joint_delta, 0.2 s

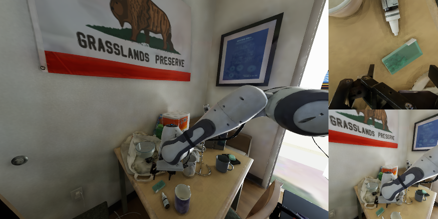R joints 26 46 -5 -93 15 144 40, 657 275 51, 5 14 -99, 51 85 14, 88. Camera 259 574 591, 77 -60 -22, -61 -79 2

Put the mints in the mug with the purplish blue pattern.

R466510521520574462565500
